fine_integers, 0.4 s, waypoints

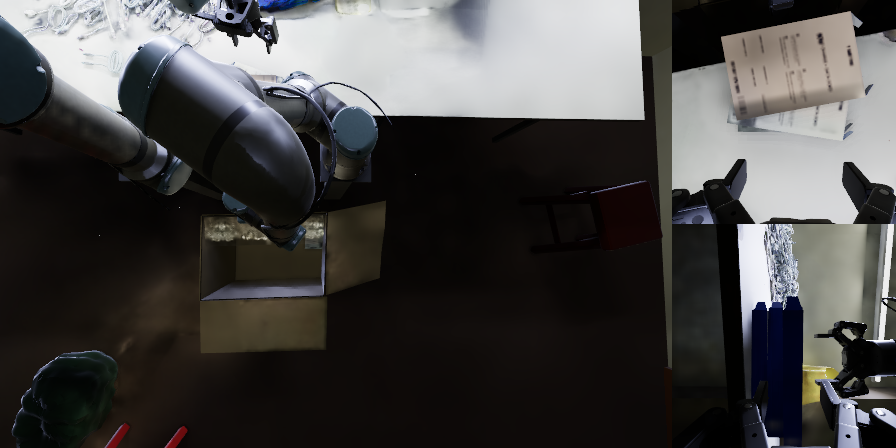R 111 -14 801, 100 2 1, -1 0 100, 52. L 279 -31 851, -13 2 -99, 19 98 0, 88. Camera -246 -202 1634, 4 -7 -100, -1 -100 7
11102,-1450,80063,11960,12186,12244,5194,27896,-3147,85061,-2878,-29924,-162,8757

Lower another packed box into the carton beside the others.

13765,-1408,80130,11978,12183,12251,4845,27877,-3153,85057,-2870,-29933,-170,8760
